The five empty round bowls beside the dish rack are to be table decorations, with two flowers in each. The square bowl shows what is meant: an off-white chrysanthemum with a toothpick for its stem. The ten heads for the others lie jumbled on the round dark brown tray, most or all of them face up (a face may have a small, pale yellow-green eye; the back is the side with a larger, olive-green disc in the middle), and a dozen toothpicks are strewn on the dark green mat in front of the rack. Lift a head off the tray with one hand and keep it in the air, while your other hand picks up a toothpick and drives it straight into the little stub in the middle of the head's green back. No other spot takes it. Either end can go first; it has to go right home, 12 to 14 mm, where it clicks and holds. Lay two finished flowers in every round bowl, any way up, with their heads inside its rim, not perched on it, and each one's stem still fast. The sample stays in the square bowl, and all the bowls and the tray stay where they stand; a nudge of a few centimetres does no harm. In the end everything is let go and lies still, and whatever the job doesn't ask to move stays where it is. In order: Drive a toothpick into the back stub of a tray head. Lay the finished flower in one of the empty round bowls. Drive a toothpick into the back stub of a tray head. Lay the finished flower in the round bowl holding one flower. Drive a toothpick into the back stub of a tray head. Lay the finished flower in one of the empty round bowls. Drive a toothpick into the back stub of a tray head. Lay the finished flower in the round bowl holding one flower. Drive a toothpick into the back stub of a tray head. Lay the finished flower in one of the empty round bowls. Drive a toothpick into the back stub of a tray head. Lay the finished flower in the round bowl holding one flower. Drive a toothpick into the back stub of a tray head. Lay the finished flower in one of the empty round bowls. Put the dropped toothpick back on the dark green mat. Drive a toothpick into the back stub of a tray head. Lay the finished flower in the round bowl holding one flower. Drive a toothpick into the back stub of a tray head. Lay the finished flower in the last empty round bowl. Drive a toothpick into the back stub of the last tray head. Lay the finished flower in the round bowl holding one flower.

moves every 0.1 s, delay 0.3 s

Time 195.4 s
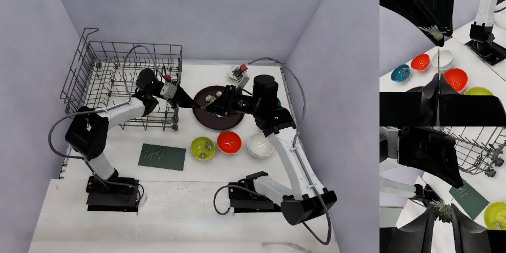C563 R525660353418535545554571544025 L518668358591494458462532413000

R498500498
R499500499
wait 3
R500502501499500500500
R500503502
R499505504498500500500
R499507505497500499500
R498509506496500499500
R498510506495500499500
R499510506496500499500
R499509505496500499500
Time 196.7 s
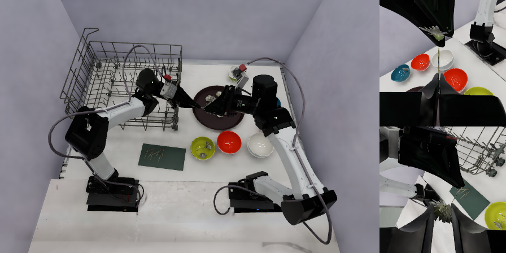C563 R524660353417535544554572544025 L518668358591494458462532413000

R498509505496500499500
R498511506496499498500
R498509505496500499500
R499507504497499499500
R499505502
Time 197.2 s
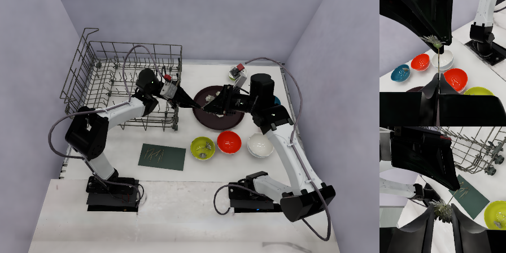C563 R523662355418537543555573542025 L518668358591494458462532413000

R499505502
R499505502
R499505502
R499504502
R500504501
R501503501 L501499498
R501503501 L501498498
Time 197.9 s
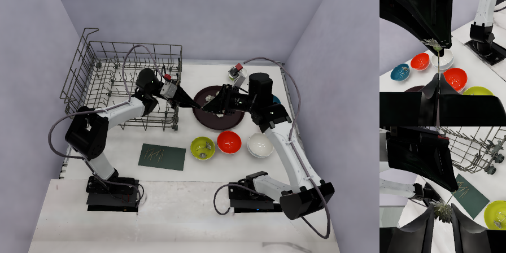C563 R523663356417538542554573541025 L518668358591494458462531413000

R501503501 L501498498
R500504502 L501498498
R500506504498501498500 L501498498
R500506504498501498500 L501498498
R501505503 L501498498
R501504502 L501498499
R502505502499502498500 L501498499
R503507503499503497500 L501498499
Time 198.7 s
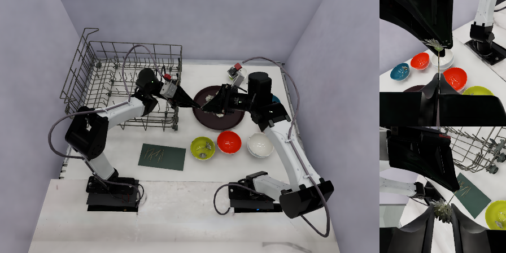C563 R522663356416538540553574541024 L518668358591494459462531413000

R503506503499503497500
R503505502500503497500
R503505502500503497500
R503503501500503498500 L499501501499500500514
R504501500501503499500 L499501501499500500513
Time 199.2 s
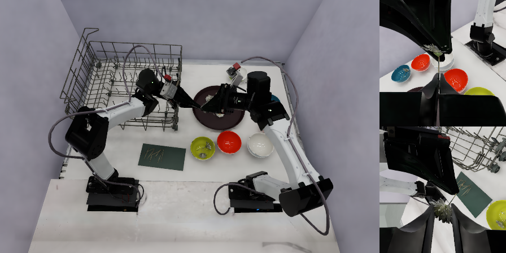C563 R522664356416538538553575541024 L519667358591494458462533413000

R517500501500504496500 L497500498493495502511
R528495499500503495500 L495502495485489505500
R537500504499503492500 L499505489480485507500
R538501508500503491500 L504505483478483508500
R530504506500500492500 L508508486479484508500
R528509506498499492500 L507519492478483509500
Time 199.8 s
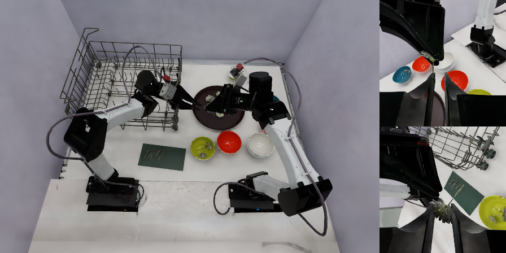C563 R528667358422545544560572534024 L518666356591492460464532412013

R528509508499499492500 L504527497478481511500
R529508511500499492500 L502530497479481512500
R530509513501500492500 L499528496480481512500
R531510515501501491500 L495528496482481512500
R531509516501502491500 L493532498482481513500
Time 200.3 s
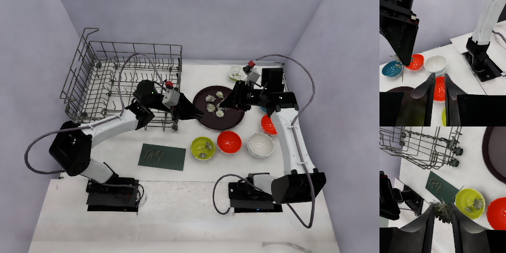C563 R542673365432557546572565525024 L520665346596491474476515404013

R532509517501502490500 L490537499483481514500
R533509518501502489500 L487541498484481515500
R532508518502502490500 L485543498485482515500
R533509519501503489500 L482545498486482516500
R534509519501503489500 L481546498487482516500
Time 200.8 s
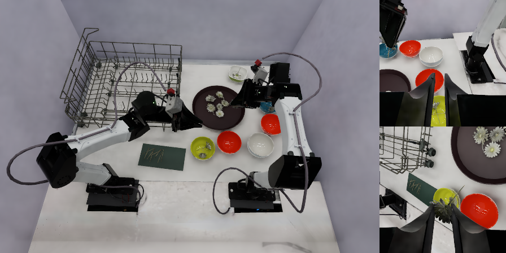C563 R555681373443568546581556518024 L519669341600497491491499400013

R533508520501504490500 L480548498487482516500
R534509521501504490500 L476551497488482517500
R534510521501504489500 L473552498489481518500
R533508522502504489500 L472552499491482518500
R534508524502504489500 L469553499492482519500
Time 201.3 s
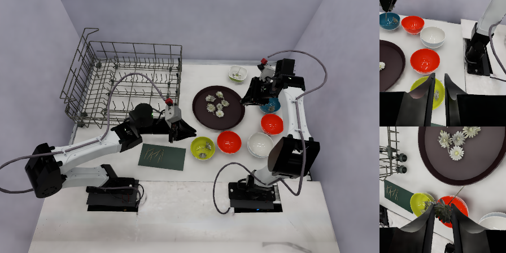C563 R568690380456578545589545510024 L514679336599509508509487401013

R536507526502504489500 L467556499493482519500
R536506528503504489500 L465556499493482519500
R537507529503505488500 L465555500493482519500
R537508528503505488500 L466553503493482519500
R536506528504505488500 L467551504493483519500
